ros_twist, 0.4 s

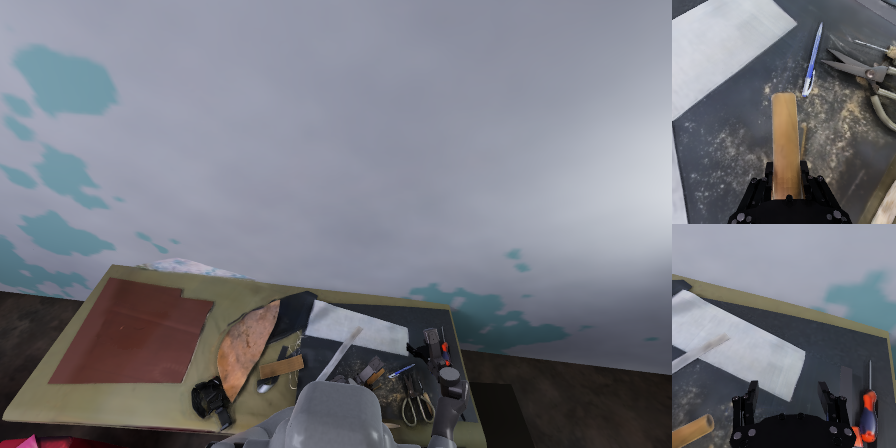R 463 -345 213, 77 21 -61, 25 -97 -1, 70. L 346 -141 68, 36 -41 -84, -76 -65 -1, 30. Camera -61 2 1454, 70 1 -71, 3 -100 1

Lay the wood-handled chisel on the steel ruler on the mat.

right_twist: {linear: {x: 0.000, y: 0.000, z: 0.000}, angular: {x: 0.00, y: 0.00, z: 0.00}}
right_gripper: {position: 0.070}
left_twist: {linear: {x: 0.095, y: 0.169, z: -0.008}, angular: {x: 0.00, y: 0.00, z: 0.71}}
left_gripper: {position: 0.018}
